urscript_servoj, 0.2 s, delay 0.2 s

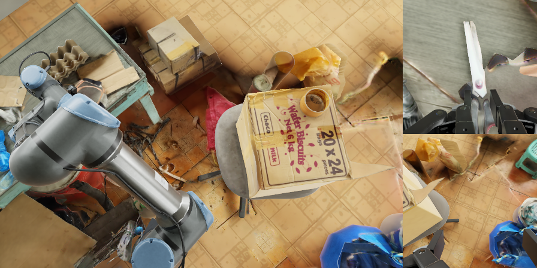R joints -72 -54 -113 -76 83 14, 375 -332 548, 48 2 -88, 3 -100 -1, 87. L joints -15 -137 -94 -39 90 -10, 302 878 20, 1 0 -100, 100 -10 1, 23. Camera 181 225 1297, 20 10 -97, 46 -89 0
servoj([-1.2555, -0.9415, -1.9676, -1.3206, 1.4451, 0.2434]) # right
rq_move(1) # right
servoj([-0.2656, -2.3955, -1.6388, -0.6813, 1.5694, -0.1813]) # left
rq_move(189) # left

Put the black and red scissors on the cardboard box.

servoj([-0.2646, -2.3428, -1.6384, -0.7327, 1.5690, -0.1796]) # left
rq_move(254) # left
